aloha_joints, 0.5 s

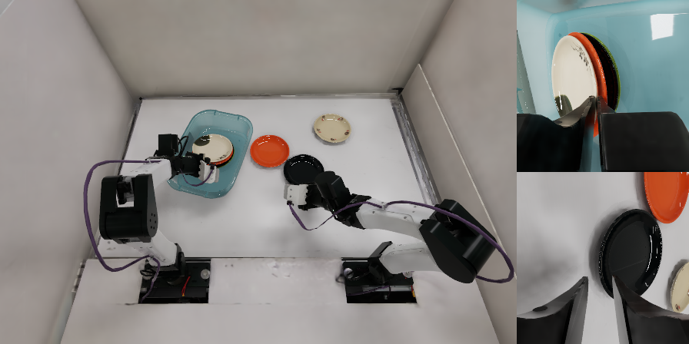R joints 41 74 24 11 -3 -55, 261 -109 56, 54 53 -66, 79 -5 61, 28. L joints 2 91 46 -12 42 103, 372 237 70, 43 -65 -63, -75 13 -65, 3. Camera -167 45 906, 51 1 -86, 0 -100 -1
[0.043, 1.590, 0.807, -0.216, 0.738, 1.803, 0.03, 0.717, 1.289, 0.417, 0.196, -0.045, -0.960, 0.33]

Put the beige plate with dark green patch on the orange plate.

[0.030, 1.631, 0.840, -0.210, 0.728, 1.777, 0.00, 0.717, 1.289, 0.417, 0.196, -0.045, -0.960, 0.32]
